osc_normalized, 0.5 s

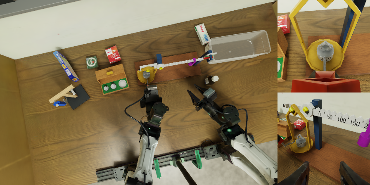R 352 -126 195, 87 44 -23, 45 -89 0, 37. L 408 69 134, 87 -9 -49, -11 -99 -1, 14. Camera 330 135 935, 9 -1 -100, -22 -97 -1

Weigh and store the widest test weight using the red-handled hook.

[0.000, 0.000, 0.000, 0.000, 0.000, 0.000, 0.23, 0.000, 0.000, 0.001, 0.000, 0.000, 0.000, 1.00]
